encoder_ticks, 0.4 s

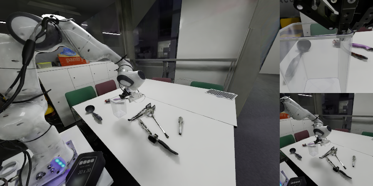R joints -13 13 -1 -123 48 111 -130, 519 41 216, -3 72 -70, 100 -1 -5, 4. Camera 107 -589 586, 65 64 -41, 68 -73 -6
1902,2192,2042,648,2597,3309,573,4

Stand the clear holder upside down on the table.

1908,2177,2037,634,2594,3314,576,0
